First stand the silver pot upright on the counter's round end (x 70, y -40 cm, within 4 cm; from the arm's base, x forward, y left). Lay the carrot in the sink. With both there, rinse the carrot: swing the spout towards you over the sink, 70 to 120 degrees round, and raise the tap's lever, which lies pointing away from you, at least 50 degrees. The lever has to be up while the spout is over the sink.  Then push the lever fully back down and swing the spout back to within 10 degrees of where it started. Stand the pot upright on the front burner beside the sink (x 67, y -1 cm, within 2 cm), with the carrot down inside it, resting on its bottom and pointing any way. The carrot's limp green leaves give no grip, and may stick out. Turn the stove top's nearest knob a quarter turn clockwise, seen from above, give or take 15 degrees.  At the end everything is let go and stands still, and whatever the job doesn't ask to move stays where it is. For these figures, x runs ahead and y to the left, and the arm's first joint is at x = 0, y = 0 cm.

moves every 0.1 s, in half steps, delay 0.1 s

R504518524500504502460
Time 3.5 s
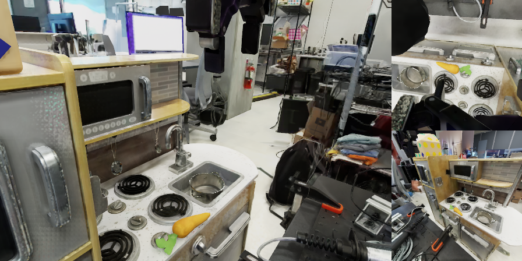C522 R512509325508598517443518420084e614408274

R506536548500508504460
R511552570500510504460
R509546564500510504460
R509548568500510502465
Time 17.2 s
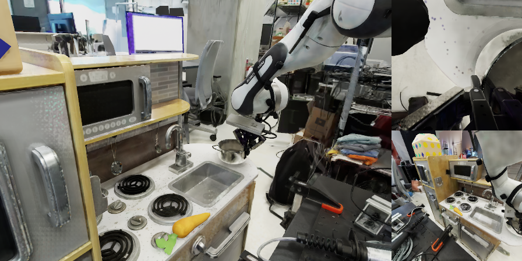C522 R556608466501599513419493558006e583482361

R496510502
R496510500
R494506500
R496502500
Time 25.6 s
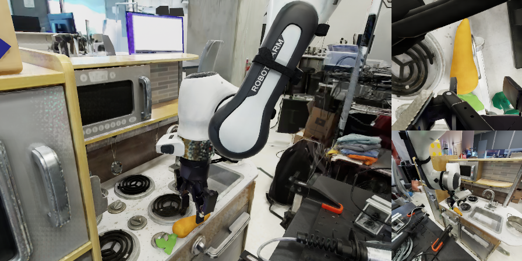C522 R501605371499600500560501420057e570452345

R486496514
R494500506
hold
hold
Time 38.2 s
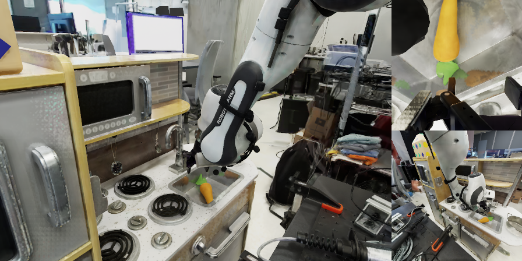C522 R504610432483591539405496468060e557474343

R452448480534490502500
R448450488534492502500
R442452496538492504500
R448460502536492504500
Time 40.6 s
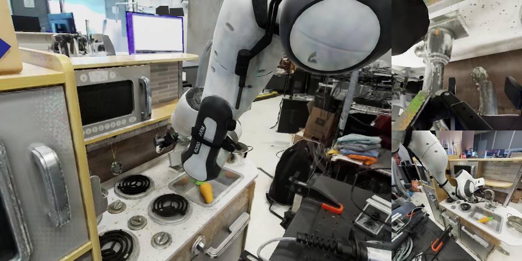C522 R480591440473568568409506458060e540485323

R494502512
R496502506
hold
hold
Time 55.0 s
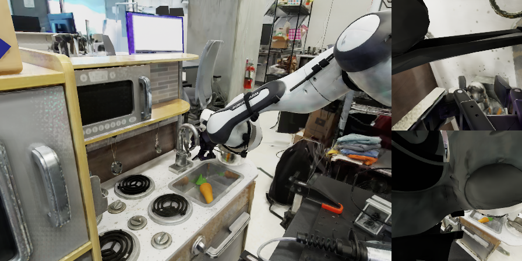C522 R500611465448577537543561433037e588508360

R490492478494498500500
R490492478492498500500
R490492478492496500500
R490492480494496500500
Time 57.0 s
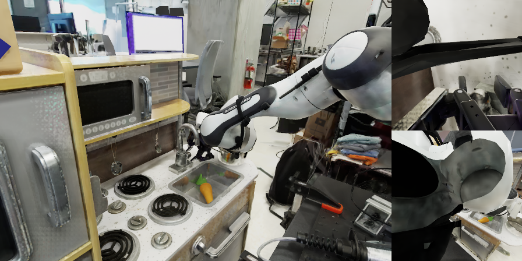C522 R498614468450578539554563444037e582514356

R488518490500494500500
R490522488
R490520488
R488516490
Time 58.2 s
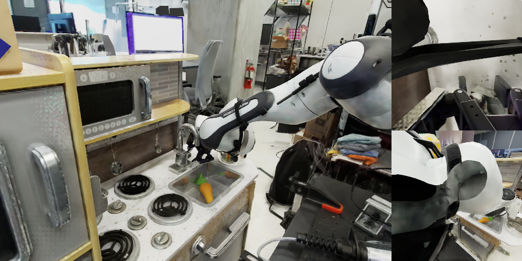C522 R498616468451578539555563445037e581518355

R508500504496498502500
R518496512496500502500
R528492520498502502500
R544464534504514498500
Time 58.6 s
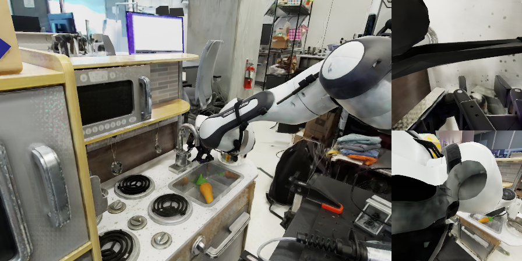C522 R498616468451578539555563445037e581517355

R556438546512526496500
R564412543514538494500
R564398533512544494500
R560400502496546498500
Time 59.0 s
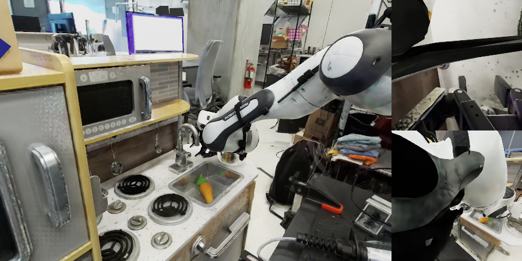C522 R503609474457574551549567444037e580511356

R560406476482548502500
R558424448468544504500
R555438426458542504500
R549460432464528502500
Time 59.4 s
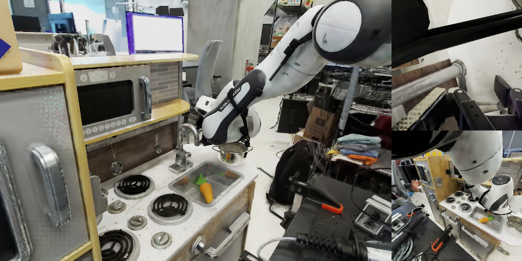C522 R506597474467576556534565432037e574493357

R543470428464524500500
R537478428464522500500
R531482430466522500500
R524484442472516500500
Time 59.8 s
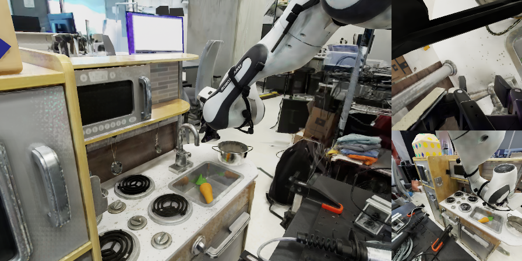C522 R510592467471583549524555420037e573478356

R520482448476514500500
R518484454478512500500
R516486456480512500500
R514486458480510498500
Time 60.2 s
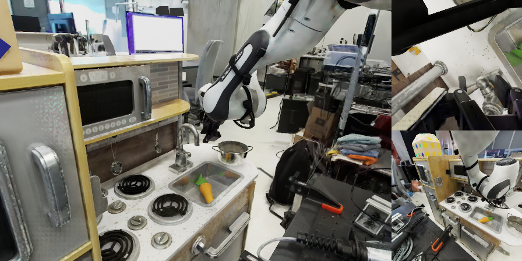C522 R512590462474586543517548414037e573472354

R512486460482510498500
R512486462482510498500
R512486464484510500500
R512488468486508500500
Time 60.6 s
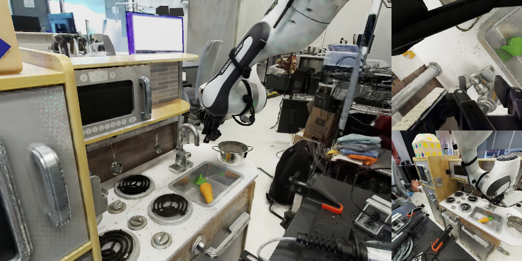C522 R512589459475589539513543410037e572468353

R512490474488504498500
R510492478490502498500
R508494482492502498500
R508494484492502498500
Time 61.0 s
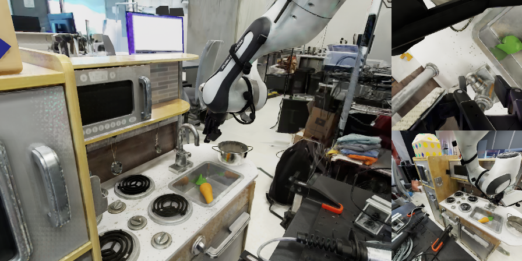C522 R513588457476590537511540409037e573466353

R506494484492500498500
R506494486
R504494490
R502496494
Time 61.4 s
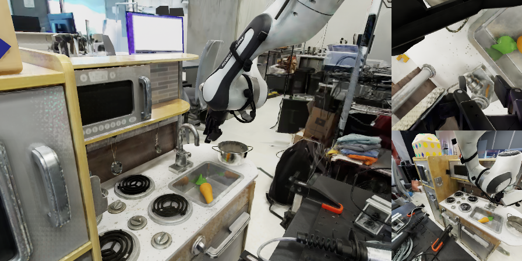C522 R513588455477591534511538408037e573465352

hold
hold
hold
hold
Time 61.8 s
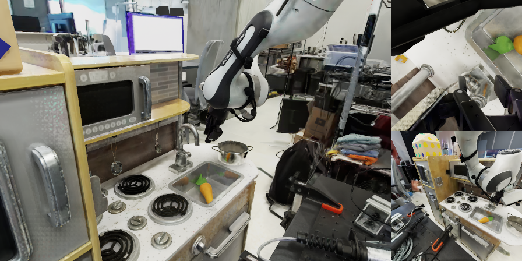C522 R514587455477591534511537408037e573463352

R498502504
R498502504
R498502504
R498502504
R498502504
R498502504
R498502504
R496502504
R496502502
R496502502
R498502504
R498502504
R498502504
R498502504
R498502504
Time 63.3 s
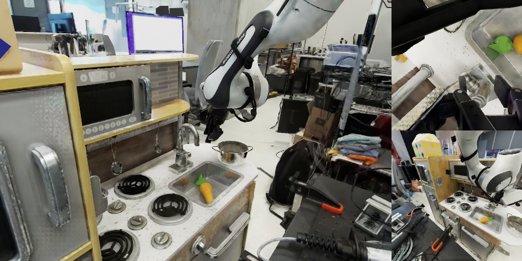C522 R514587455477591533511537408037e573464352

hold
hold
R488500488502500500463
R478500474502500500463
R468498460502504502467
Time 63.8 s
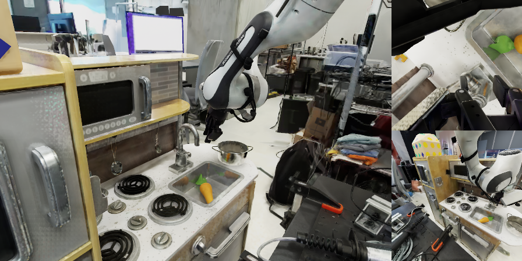C522 R513588455476591533511537408029e573464352

R462498452502508502475
R466498446502524508484
R474498446504538512493
R480496450504548516500
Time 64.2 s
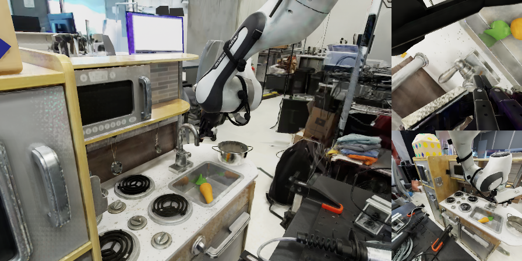C522 R506588450474590535507538408000e569464350

R482494452504552516500
R480492458504554518500
R478490464506556518500
R474492472506556520500
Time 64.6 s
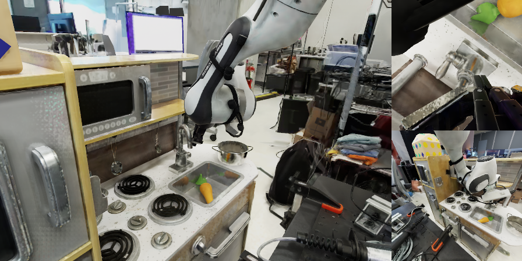C522 R500589443475588541482538409000e561464343

R472492478508556520500
R470494486508554520500
R468494494510552520500
R466492504510548520500
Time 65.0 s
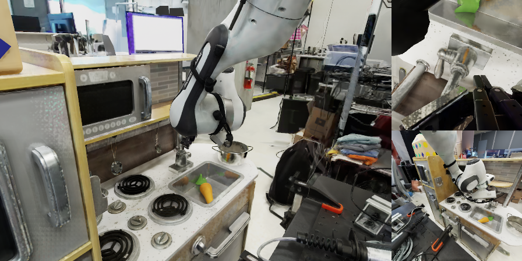C522 R495590439478585548457536417000e551467335

R466490512512544520500
R474490518510534516500
R478490522510530514500
R482490524508526512500
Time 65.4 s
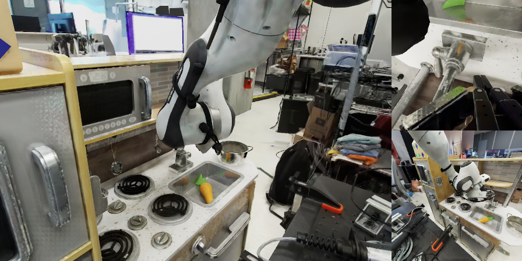C522 R490591438481582554440534428000e543473327

R486488522508524510500
R484488520506524510500
R482488518506524512500
R480486516506522512500
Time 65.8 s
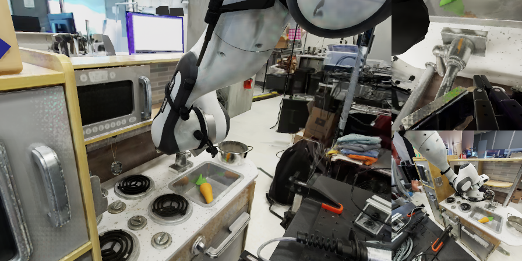C522 R488591439483580558431533435000e540478323

R486486514506518508500
R492486514504512506500
R496484514504510504500e496506492
R500482514502508504500
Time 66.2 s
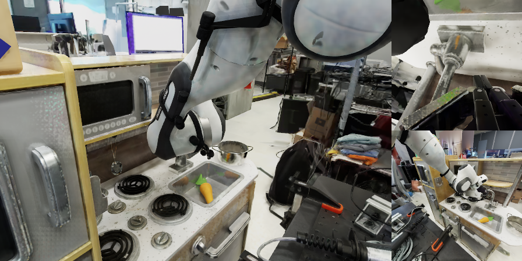C522 R485592439484578560427531439000e538482320

R502480514502506502500
R502480514502506502500
R502484510
R502490504
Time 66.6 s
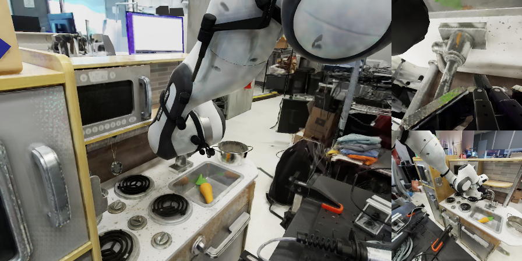C522 R485590441484578561425531442000e538482320

R500496498
R500498494
R500500494
R502500496
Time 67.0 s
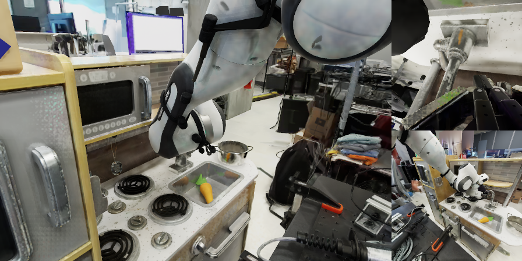C522 R485589442485577561424531442000e538482320

R504500498
R506500500
R506498500
R506500498
R504500498
R504500498
hold
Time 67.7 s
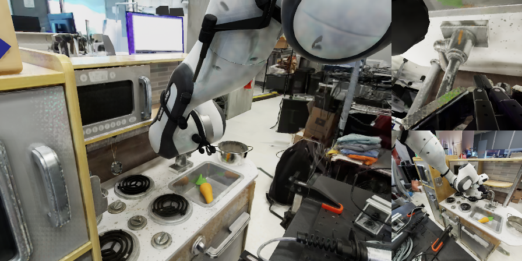C522 R485590441485578561424531442000e538482320

hold
hold
R498496498
R498496498
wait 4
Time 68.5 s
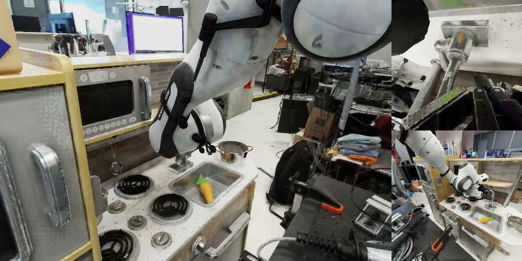C522 R485589441485578561424531442000e538481320

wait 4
R516482486
R532462470
R552468460490506502500
R566482451478512506500
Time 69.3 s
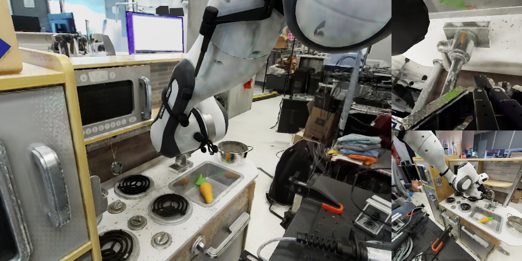C522 R488588440485577562424531443000e539478320

R568510461468520508500
R568534473460526510500
R566550485458530510500
R560558494456534510500
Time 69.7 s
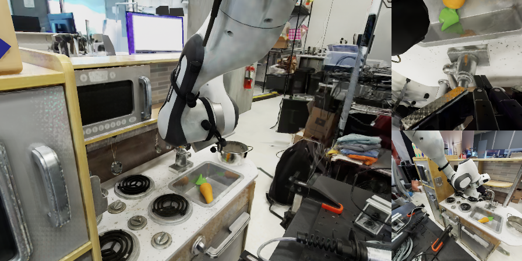C522 R497589434489585551418521447000e541469321

R556564496458538510500
R548566498458540510500
R536564502462540510500
R526560508468536508500
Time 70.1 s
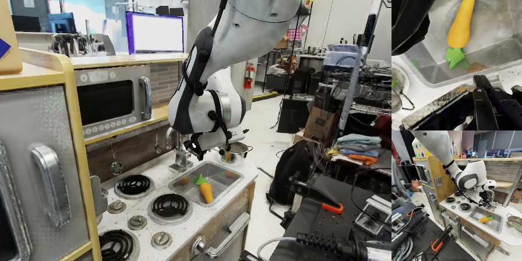C522 R508598431495594533409509459000e545468327

R518556514474532508500
R506546518484524506500
R502544518488520504500
R500542518488518504500
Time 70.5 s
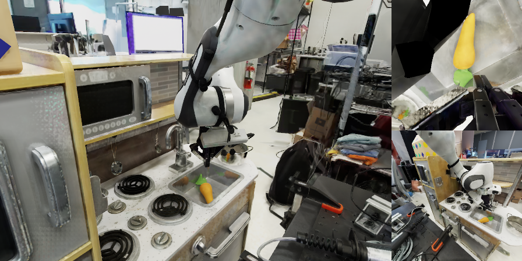C522 R513603430497598520405503470000e547469331

R500542518490518504500e508546528
R502538522490516504500
R502536522492516502500
R502536520492514502500
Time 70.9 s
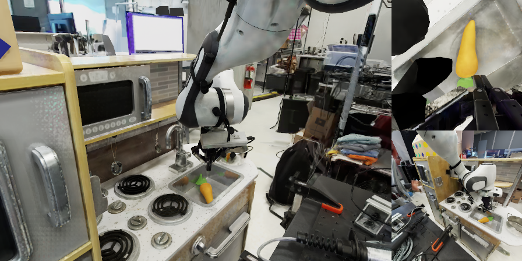C522 R515606429498599515403502476000e548472332

R502534520492514502500
R500532520492512500500
R498528520496508502500
R494524522498506502500
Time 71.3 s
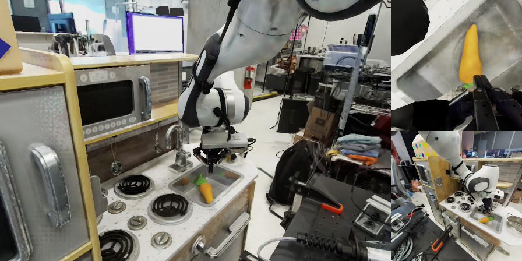C522 R516608429499599511402501481000e548473334

R494522520
R492520518
R492520518
R490516518
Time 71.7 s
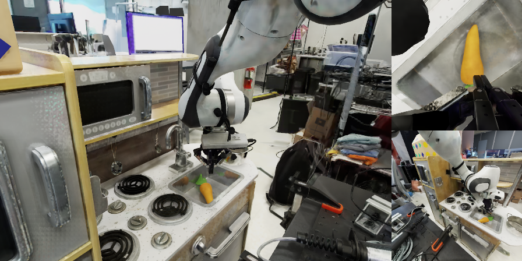C522 R517609429499600510402501482000e549474335

R488510516
R488502512
R488496506
R492494502
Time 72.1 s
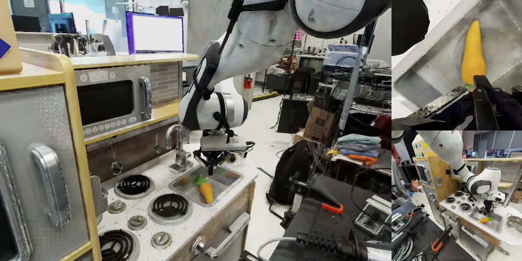C522 R516612432498599510401500483000e549478336

R496494498
R502496498
R504498496
R504498496
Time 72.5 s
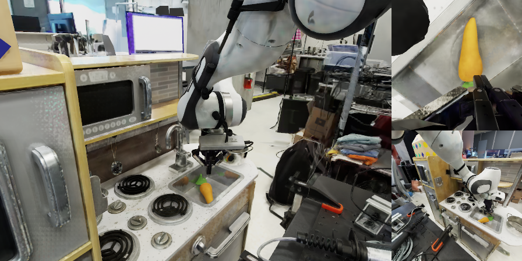C522 R515611432498599510401500483000e549478336

R504498496
R504498496
R504498496
R504498496
R504498496
R504498496
R502496498
R500496498
R500496498
R500496498
R500496498
R500522504500500500540
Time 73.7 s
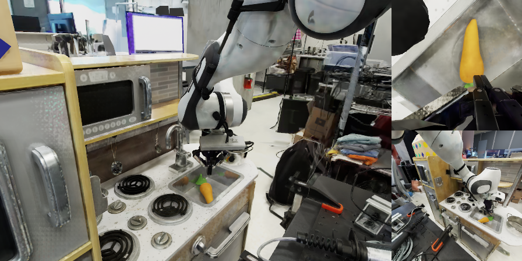C522 R516611432498599510401500483000e549478336

R500550510500500500540
R500568514500500500540
R498584518502500500540
R492586524502500500538
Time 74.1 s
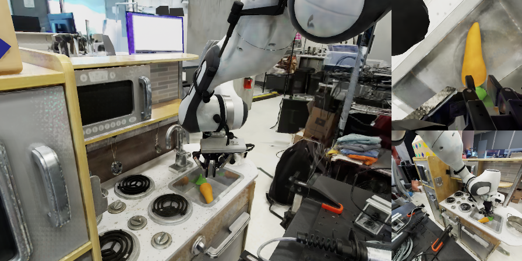C522 R517615431499600509401500484024e549480337

R488584528504500502530
R484578528504500502522
R482568528504500502514
R482560526504500502506
